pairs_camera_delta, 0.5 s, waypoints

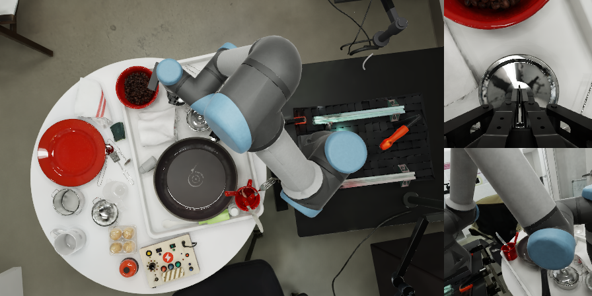R -158 -208 1308, -2 5 100, 31 -95 5, 3. Camera 1371, 1 -5 -100

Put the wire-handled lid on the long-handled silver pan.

position x=+117 y=-28 z=-9 rotation rx=-0.3 ry=+0.8 rz=+14.1 grip=-3
